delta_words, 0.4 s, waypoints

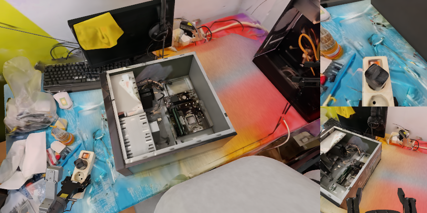R 408 415 321, -58 57 58, 72 3 69, 70. L -331 805 80, 10 74 67, 99 0 -15, 60. Camera 832, 0 89 45, 100 0 0

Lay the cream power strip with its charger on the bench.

L left 1 down 1 near 1 tipaway 0 close 36
